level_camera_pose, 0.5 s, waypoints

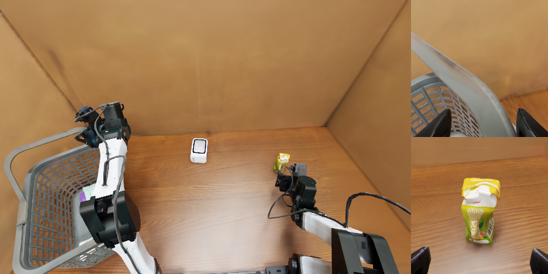R 362 718 420, 15 39 91, 99 -1 -16, 80. L -472 480 461, -96 23 15, 19 14 97, 49. Camera 851, -2 74 67, 100 2 0
R591679355515539591599499484080 L382620365404523515519514597049

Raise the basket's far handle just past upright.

L385614356406532513518511598050
